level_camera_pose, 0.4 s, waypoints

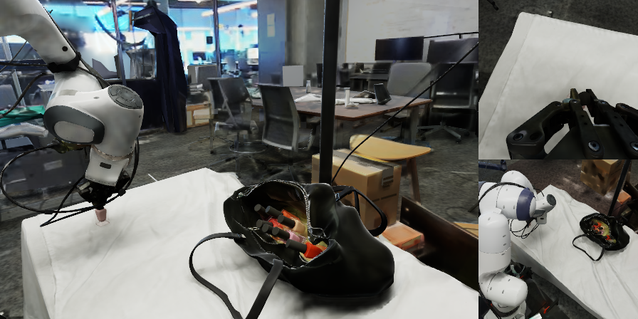R -375 356 786, -44 82 37, 65 1 76, 17. Camera 421, -1 31 95, 100 4 0
R406589447456582537565501576017

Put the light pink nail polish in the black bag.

R432571429471592525546491588000
